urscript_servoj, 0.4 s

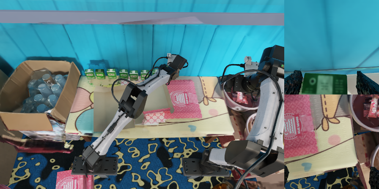R joints -24 76 94 -83 -6 -13, 256 -352 297, 43 -7 -90, -17 -98 -1, 94. L joints -42 154 142 -34 -28 -26, 551 -120 84, 76 -5 -64, -7 -100 -1, 64. Camera -147 49 854, 55 -1 -83, 1 -100 1
servoj([-0.4150, 1.3214, 1.6359, -1.4497, -0.1030, -0.2216]) # right
rq_move(0) # right
servoj([-0.7256, 2.6952, 2.4718, -0.5932, -0.4864, -0.4556]) # left
rq_move(80) # left

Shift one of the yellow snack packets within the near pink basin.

servoj([-0.6777, 1.2965, 1.5159, -1.3645, -0.1476, -0.3010]) # right
servoj([-0.7466, 2.6630, 2.6160, -0.7937, -0.4928, -0.4710]) # left
rq_move(82) # left
